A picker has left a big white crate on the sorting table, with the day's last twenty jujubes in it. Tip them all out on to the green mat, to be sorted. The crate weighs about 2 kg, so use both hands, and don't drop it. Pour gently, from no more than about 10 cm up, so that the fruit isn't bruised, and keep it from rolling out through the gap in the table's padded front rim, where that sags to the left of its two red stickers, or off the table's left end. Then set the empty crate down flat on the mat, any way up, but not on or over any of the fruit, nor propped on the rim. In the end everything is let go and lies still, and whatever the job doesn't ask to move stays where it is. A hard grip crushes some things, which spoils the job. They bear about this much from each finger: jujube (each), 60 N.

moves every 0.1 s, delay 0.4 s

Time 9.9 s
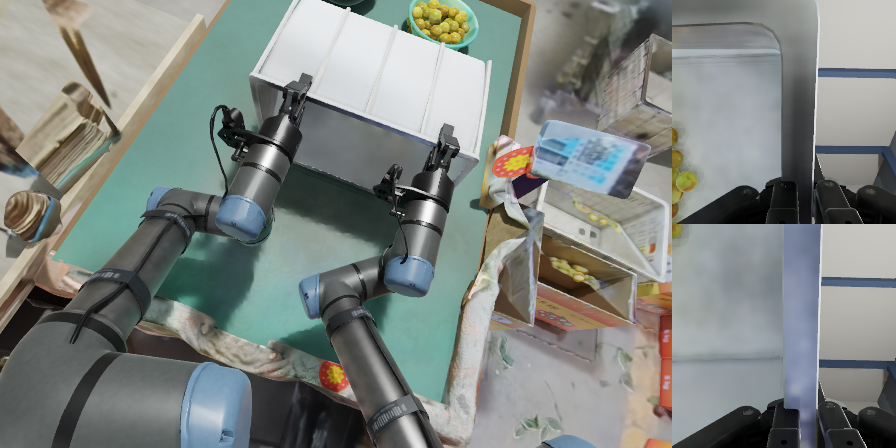C568 R579635353531496595496400497008 L509638375531495595496400496009

R498501497504500498492 L498501498504500499491
R498502497504500499492 L498501498504500498491
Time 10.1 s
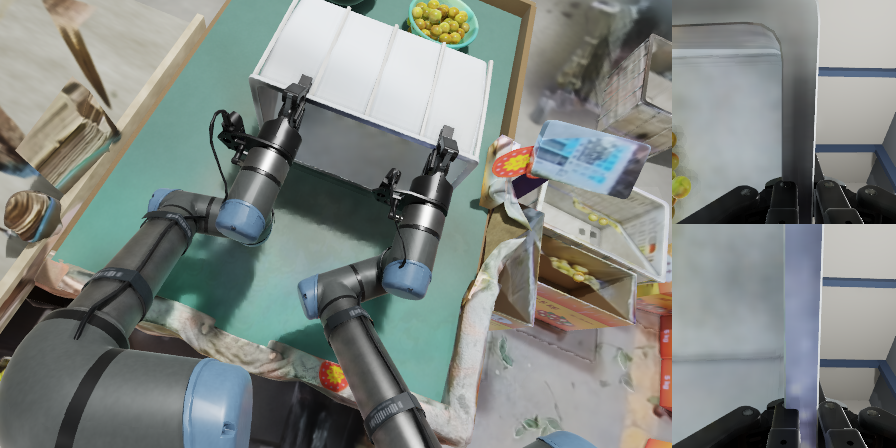C568 R578635352531493595495400494009 L508637375530492595495400494009

R498502497504500498492 L498501498504500498491
R499501497504500498492 L498500498504499498491
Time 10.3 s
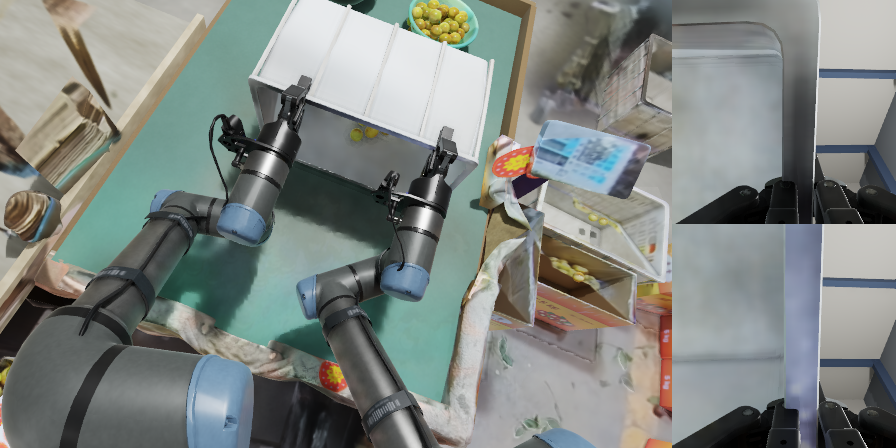C568 R578634351531490595494401492009 L508637374530490595494401491009

R498501497504500498492 L497500498504499498491
R498501497504500498491 L497500498504499498491
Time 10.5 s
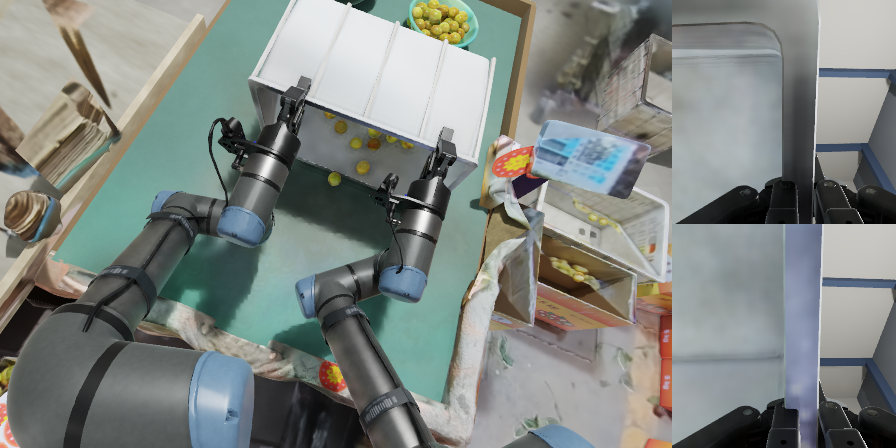C568 R578634351531487594493401489009 L508637374531487594493401488009

R498502497505500498491 L497501498505500498491
R498502497505500498491 L498500498505500498491
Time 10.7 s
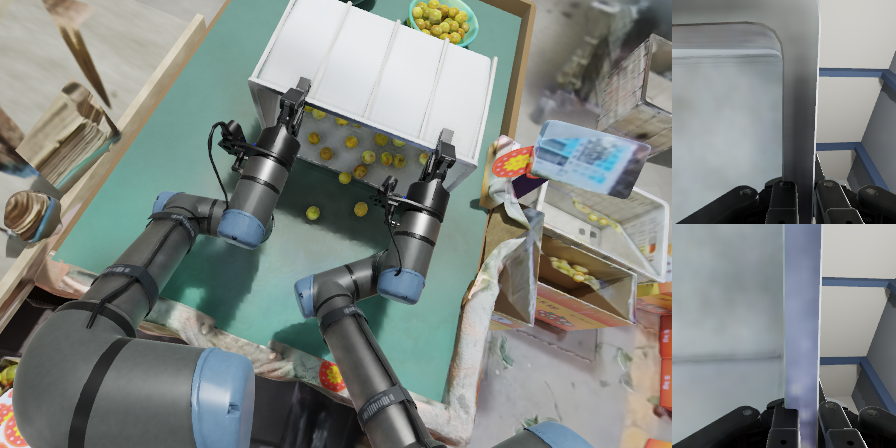C568 R578634350531484594492401486009 L508637373530484594492401485009

R498502497505500498491 L498500498505500498491
R498501497505500497491 L498500498505500498491
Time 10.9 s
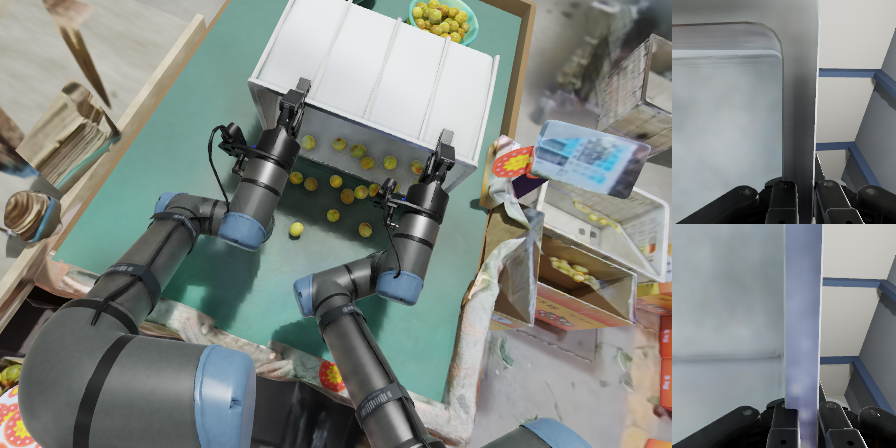C568 R578634349531481593491402483009 L508637373530481593491402483009

R498502497506500497491 L498501498506499497491
R498502497506500497491 L498501498506499497491
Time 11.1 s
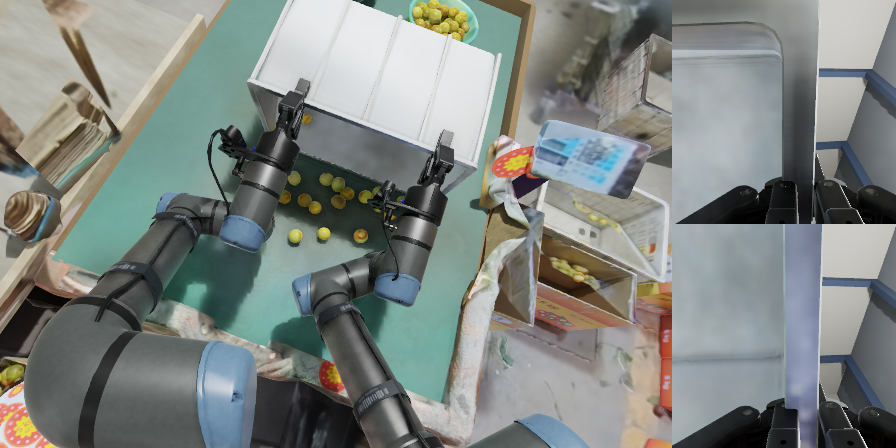C568 R578634349531477592490403479009 L508637372530477593490403479009

R499502498505500498491 L498501499505499497491
R499502498504500498491 L498501499504500498490
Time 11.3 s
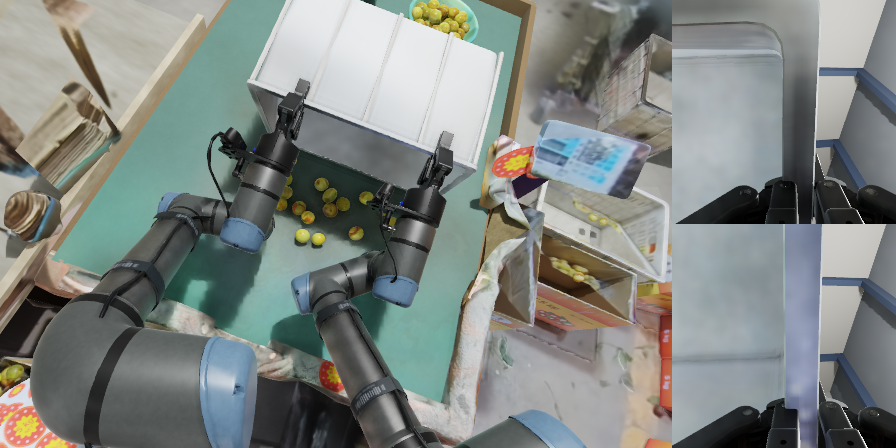C568 R577633348530473592489404476009 L508636372530473592489404476009

R499503499 L498502500503500499490
R499503499502500499491 L499502500
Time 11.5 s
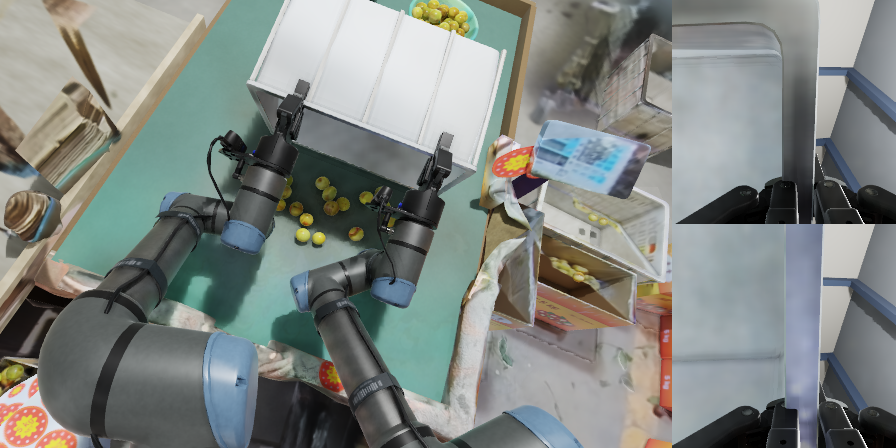C568 R577633347530469590487405472009 L507636371529469591487405471009

R500503500 L499502501
R500502501 L499501501
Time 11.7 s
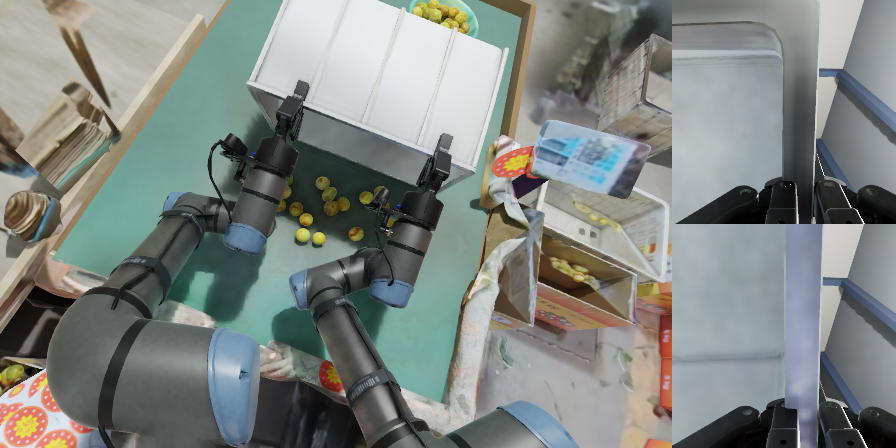C568 R577633347530466589487406469009 L507636371528466590486406468009

R500502501 L499502501
R500502501 L499502501
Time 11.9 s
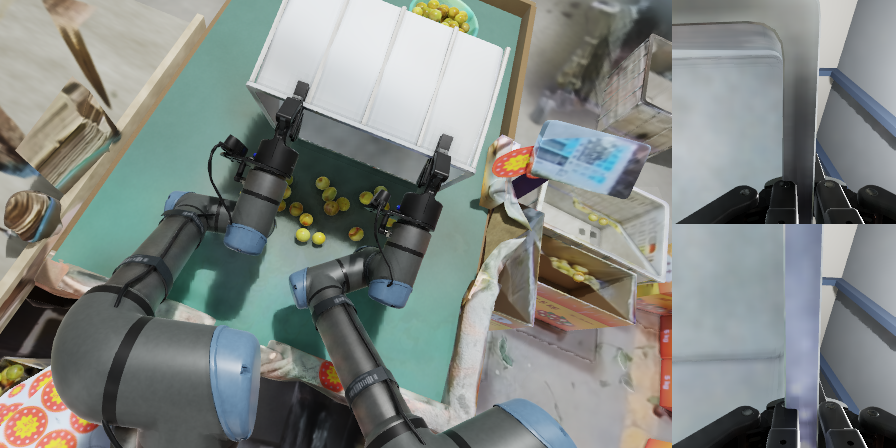C568 R577633347530465589486406468009 L507636370529464589486407467009

R500503500
R500502500
